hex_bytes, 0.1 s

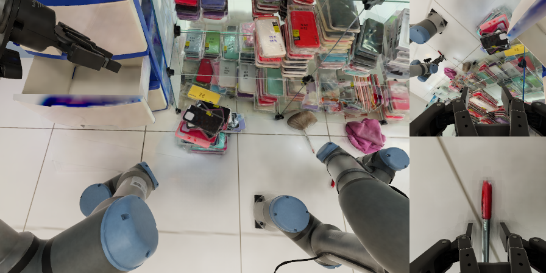R 609 950 153, 0 100 0, -91 0 42, 40. L -201 373 302, 60 79 11, -57 32 76, 50. Camera 945, 0 94 33, 100 -1 0

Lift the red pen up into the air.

80380280980080D80D8B68008008008008008006E9
